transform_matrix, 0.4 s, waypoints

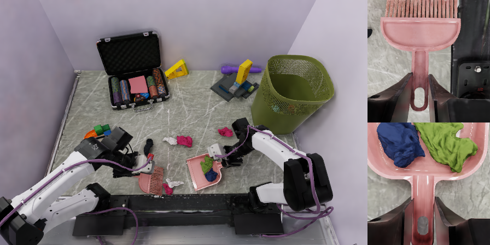R 162 -194 49, -13 53 -84, 97 24 0, 26. L 103 182 122, 0 -45 -89, -100 7 -4, 21. Camera -180 9 947, 52 -3 -85, -2 -100 3
right matrix: -0.202 0.971 -0.132 0.162 0.815 0.241 0.528 -0.194 0.544 -0.001 -0.839 0.049; gripper: 0.026
left matrix: -0.083 -0.997 0.002 0.103 -0.891 0.073 -0.449 0.182 0.447 -0.040 -0.894 0.122; gripper: 0.021

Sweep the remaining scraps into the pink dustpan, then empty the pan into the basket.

right matrix: -0.202 0.971 -0.132 0.162 0.814 0.241 0.528 -0.194 0.545 -0.001 -0.839 0.049; gripper: 0.000
left matrix: 0.128 -0.990 0.061 0.103 -0.899 -0.141 -0.415 0.109 0.420 -0.001 -0.908 0.118; gripper: 0.000
